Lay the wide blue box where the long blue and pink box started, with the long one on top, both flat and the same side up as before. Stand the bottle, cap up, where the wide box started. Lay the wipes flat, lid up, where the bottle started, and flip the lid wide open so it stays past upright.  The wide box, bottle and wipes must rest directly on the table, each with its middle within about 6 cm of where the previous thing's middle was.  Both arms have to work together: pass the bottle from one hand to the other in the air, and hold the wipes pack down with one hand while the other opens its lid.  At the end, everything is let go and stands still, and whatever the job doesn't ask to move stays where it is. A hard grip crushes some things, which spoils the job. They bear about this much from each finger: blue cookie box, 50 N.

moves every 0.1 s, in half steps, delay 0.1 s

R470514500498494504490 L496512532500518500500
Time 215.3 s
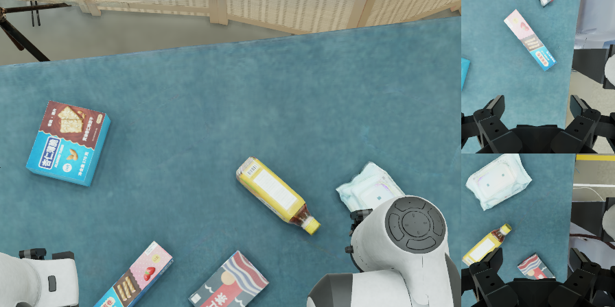C574 R557760280501600498512498401085e571675164 L430761264501600500516500401085e447675150

R440530499497488506490 L494522566500534500500
R399550500497480510493 L489540609500550500500
R385558502497478512500 L485544627500562500500
R379560502494476513500 L484544633500566500500
R381560504495476511500 L484542631498564500500
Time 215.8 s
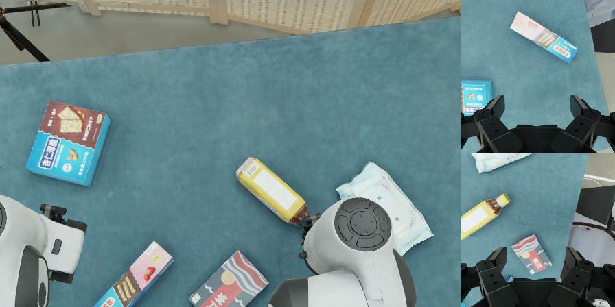C574 R539769279495600495525497403075e573672170 L429768283500600500479500402085e442668169

R381558504495478511500 L486542631500564500500
R379556504495478511500 L487542629500564498500
R381556504494476513500 L485542629500564498500
R381558504494476513500 L485542629500566498500
R381558504492476513500 L488544634500566500500
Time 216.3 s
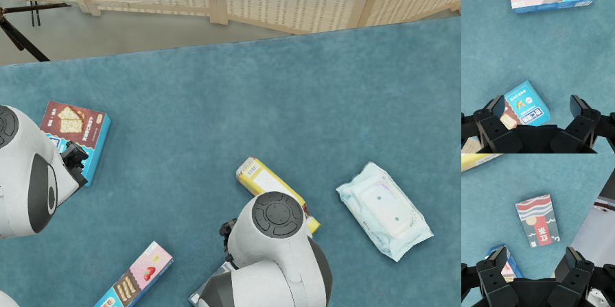C574 R504786279486598487549496413075e565667196 L424781320500600500422500438085e440672210

R379558504493476511500 L488544632500564500500
R378556506494478513500 L486542631498564498500
R379556504494478513500 L487542629498564498500
R389554501495478511500 L485538623498560498500
R395550504495480509500 L490536616498556500500
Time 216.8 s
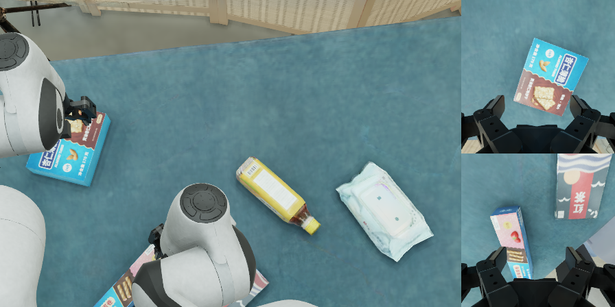C574 R473801278479595478568498426075e549671219 L421793353500600500400500495085e437690240

R421538505497486508500 L492526586498542500500
R443526503497490508500 L492518564500528500500
R477510503500494504500 L495506528500514500500
R492502503 L499498508
hold
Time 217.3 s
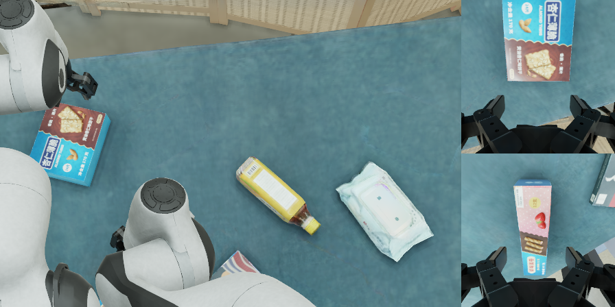C574 R457808278476593473575500434075e540678230 L419799370500600500403500523085e434708254

hold
hold
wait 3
R495520495
R487540488
R476568481
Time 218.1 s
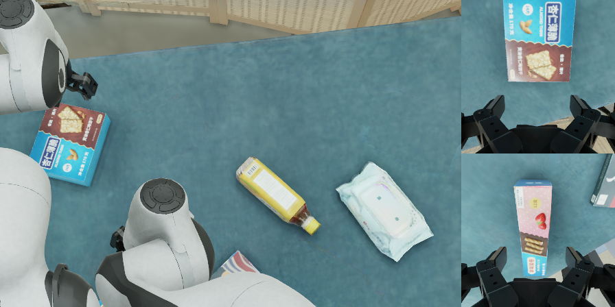C574 R457810278477593473575500434075e539679231 L419798370500600500403500523085e434708254

R470578480
R474570483
R482558486
R487540490
R489532493
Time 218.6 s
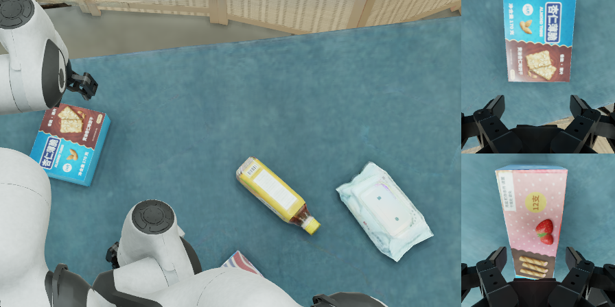C574 R452827273477594473575500434075e531686238 L419798370500600500403500523085e434708254

R492516497
R496506498
R498498500
hold
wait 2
R500500500498498500460
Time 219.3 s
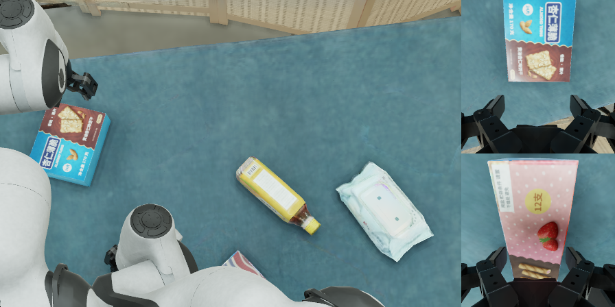C574 R451830273477593473575500434075e529688240 L419798370500600500403500523085e434708254

R500500500500498500460
R500500502500500500460
R502500500500500500460
R502500498500500500460 Le484502498
R500502498500500500460 Le480502498
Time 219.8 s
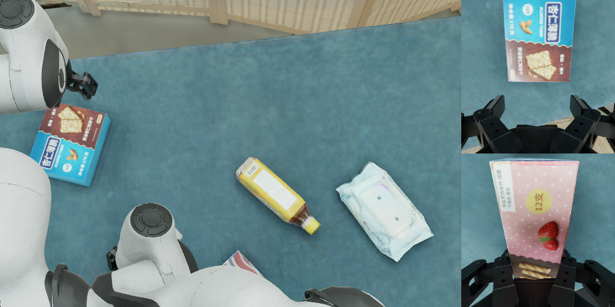C574 R451830273477593473575500434045e530688239 L420798370500600500403500523085e434708254

R506472501500500500460
R512442503500500500460
R537404510500498500460 L506500503
R556392517500496500490
R587418527498492500490 L496520516
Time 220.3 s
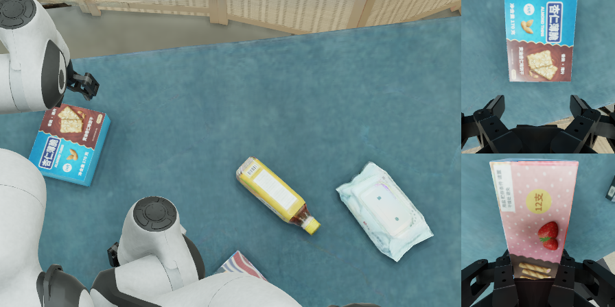C574 R455817274476593473576500435044e536682234 L420798370500600500403500523085e432709254

R603442532498488500490 L503544529e483552524
R605462533500488498490 L509576539e486582537
R597462530500488498490 L505588541
R568468518500490500490 L501590526
R550476516500494500490 L502590514
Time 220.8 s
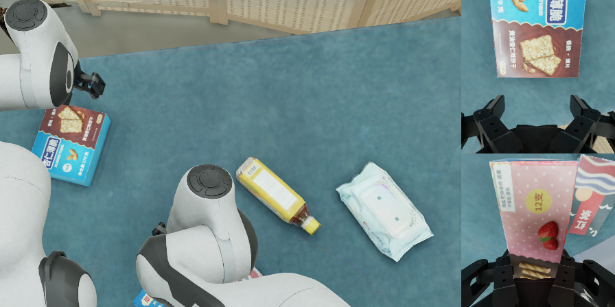C574 R479803282480593470582500442044e548673225 L420815376500600499403500523085e430722260

R523490507 L500576502
R506494499 L496562500
R498496498 L498542500
L498532502e486522502
L500516502e486514500
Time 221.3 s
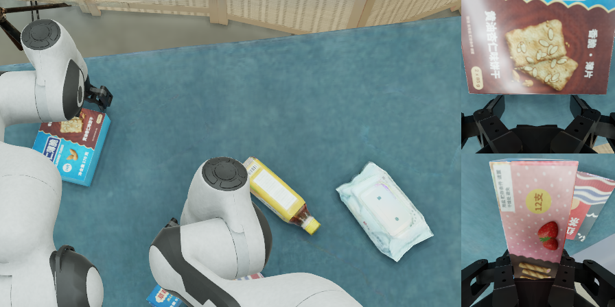C574 R484802283480593470583500444044e551672223 L420832376500600499403500523085e430733262

L498504504
L500496502
L504498502
hold
hold
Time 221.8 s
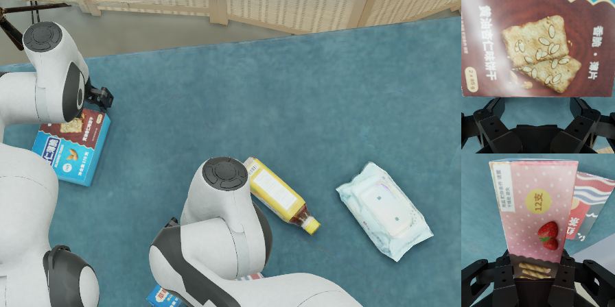C574 R484801283480593470583500444044e551672222 L420833377500600499403500523085e428734262

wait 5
L497500492
L496500483
L490498469500496500500
L484496462500492500500
L471498442500478500500
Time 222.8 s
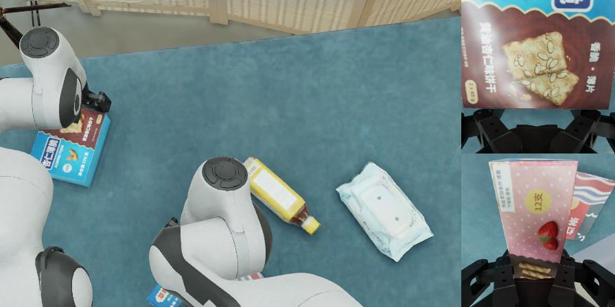C574 R484801283480593470583500444044e551672222 L419833373500600499402500521085e426728260

L462500427500466500500
L463500409500462498500
L469500404500460500500e481418455
L478500401500460500500
L484500399500460500500
